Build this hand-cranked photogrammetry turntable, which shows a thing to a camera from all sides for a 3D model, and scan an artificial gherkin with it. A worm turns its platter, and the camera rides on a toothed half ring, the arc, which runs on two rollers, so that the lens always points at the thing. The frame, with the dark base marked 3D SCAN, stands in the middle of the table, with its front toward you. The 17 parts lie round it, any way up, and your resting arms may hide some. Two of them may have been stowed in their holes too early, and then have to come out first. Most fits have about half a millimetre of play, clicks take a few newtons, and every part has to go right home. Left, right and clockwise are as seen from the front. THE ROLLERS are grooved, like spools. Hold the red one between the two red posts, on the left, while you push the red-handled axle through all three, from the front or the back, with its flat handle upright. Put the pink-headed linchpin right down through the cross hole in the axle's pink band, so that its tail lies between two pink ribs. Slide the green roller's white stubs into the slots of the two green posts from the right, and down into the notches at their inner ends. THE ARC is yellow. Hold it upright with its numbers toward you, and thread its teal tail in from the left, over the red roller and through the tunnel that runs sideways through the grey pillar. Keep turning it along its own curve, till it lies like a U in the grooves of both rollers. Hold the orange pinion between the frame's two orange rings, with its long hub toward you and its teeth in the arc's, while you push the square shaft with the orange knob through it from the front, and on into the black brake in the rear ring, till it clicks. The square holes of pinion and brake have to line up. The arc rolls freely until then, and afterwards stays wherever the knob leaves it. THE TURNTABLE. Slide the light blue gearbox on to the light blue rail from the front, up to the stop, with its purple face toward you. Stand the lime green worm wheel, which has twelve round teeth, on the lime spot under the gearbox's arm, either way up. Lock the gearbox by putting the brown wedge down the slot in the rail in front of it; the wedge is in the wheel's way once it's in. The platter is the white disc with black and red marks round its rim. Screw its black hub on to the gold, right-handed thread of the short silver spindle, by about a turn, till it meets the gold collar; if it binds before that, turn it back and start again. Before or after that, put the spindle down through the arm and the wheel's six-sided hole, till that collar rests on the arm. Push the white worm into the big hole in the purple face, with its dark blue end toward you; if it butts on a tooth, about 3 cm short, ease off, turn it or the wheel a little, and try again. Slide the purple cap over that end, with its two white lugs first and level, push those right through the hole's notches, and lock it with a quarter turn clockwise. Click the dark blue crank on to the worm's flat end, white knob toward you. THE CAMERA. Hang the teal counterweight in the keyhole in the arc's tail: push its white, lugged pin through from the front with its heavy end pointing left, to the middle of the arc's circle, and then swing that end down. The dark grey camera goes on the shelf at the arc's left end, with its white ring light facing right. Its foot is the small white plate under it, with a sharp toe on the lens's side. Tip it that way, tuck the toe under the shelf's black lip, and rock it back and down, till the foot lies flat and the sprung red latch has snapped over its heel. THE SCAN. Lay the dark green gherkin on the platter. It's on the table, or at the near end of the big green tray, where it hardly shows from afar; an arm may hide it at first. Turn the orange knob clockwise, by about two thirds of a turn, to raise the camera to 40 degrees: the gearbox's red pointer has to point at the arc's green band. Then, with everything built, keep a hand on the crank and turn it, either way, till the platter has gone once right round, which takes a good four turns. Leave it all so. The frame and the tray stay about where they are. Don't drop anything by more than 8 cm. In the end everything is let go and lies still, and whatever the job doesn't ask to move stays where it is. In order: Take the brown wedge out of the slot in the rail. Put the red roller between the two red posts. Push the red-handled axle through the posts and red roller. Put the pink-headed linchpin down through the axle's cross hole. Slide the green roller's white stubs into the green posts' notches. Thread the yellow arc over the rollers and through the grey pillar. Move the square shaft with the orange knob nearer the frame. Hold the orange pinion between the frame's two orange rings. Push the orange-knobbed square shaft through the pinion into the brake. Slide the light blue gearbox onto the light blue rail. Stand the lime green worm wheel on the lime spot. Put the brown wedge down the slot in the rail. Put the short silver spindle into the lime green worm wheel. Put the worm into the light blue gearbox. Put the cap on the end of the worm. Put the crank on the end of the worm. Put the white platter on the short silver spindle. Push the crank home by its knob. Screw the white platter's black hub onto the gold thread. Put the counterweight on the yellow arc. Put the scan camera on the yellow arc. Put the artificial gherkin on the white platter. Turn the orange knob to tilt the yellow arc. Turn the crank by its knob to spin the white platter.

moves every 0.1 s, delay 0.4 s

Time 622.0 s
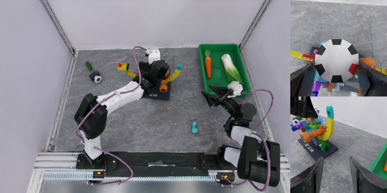C561 R564686363437484576577499564045 L501692396495541591600499506070

L499503502
L500505501
L501504499
L501502500
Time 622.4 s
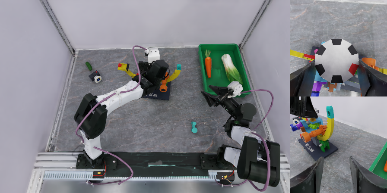C561 R564686363437484576577499564045 L500692397495541591600499506070

L500500500
hold
hold
L501500500
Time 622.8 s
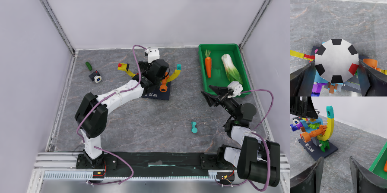C561 R564686363437484576577499564045 L500693397494543590600500507070

L501501500
L501502500
L501503500
L501504500
L501505500
L501506500
L501507500
L501508500
L501509500
L500510500
L500511499
L500510499
L500509499
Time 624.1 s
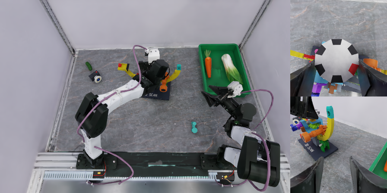C561 R564686363437484576577499564045 L500693398494543590600500507070

L500508499
L500508499
L500500500
hold
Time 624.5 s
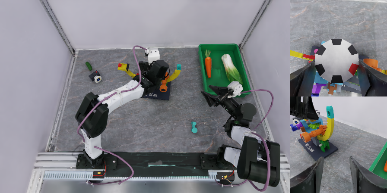C561 R564686363437484576577499564045 L500694398494542590600500507070

hold
hold
L501500498501500501500
L502500497503501501500
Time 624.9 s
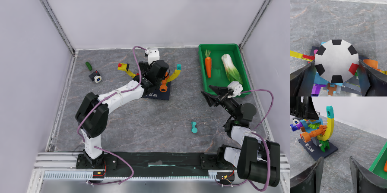C561 R564686363437484576577499564045 L500694398494542591600499507070

L502500497504501502500
L502500497505501502500
L502501497504501501500
L502501497
L502503497
L502503497
L502504497
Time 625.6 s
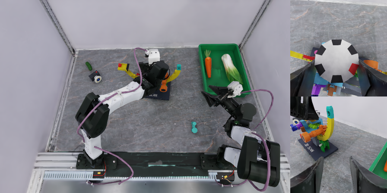C561 R564686363437484576577499564045 L500694398492538592600500508070

L502505497
L502505497
L502505497
L501505497
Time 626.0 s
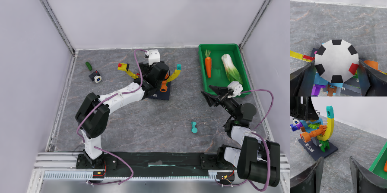C561 R564686363437484576577499564045 L500694398492537593600500509070

L502504497
L502505497
L501505497
L502504497
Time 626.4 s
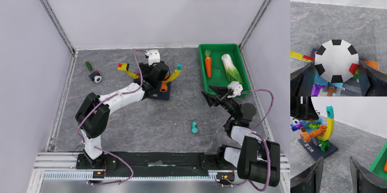C561 R564686363437484576577499564045 L500694398492536593600499509070

L502504497
L502505497
L501505497
L502503497
L503502496
L502501496
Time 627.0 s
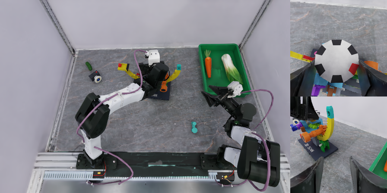C561 R564686363437484576577499564045 L500694398492536593600499509070

L502501496499501502500
L501499497
L501499497500500502500
L500499498
L500499498
L500499498
L500499498
L500499498
L500499498
L500499498
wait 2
L499498500
L499498500
L499498500
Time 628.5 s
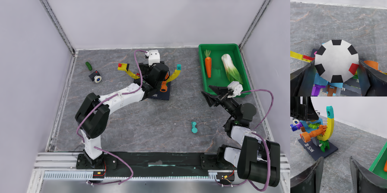C561 R564686363437484576577499564045 L500694397492536593600500508070

L499498500
L499498500
L499498500
L499498500
L499498500
L499498501
L499498500
L499498500
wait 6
L500499499502500500500
L500500499
hold
L500502499
L500503500
L500504500
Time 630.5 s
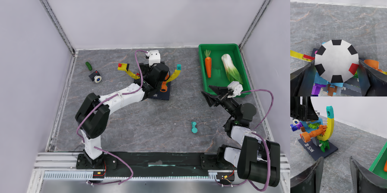C561 R564686363437484576577499564045 L500694397492536593600501508070

L500505500
L501505500
L501506500
L502505500
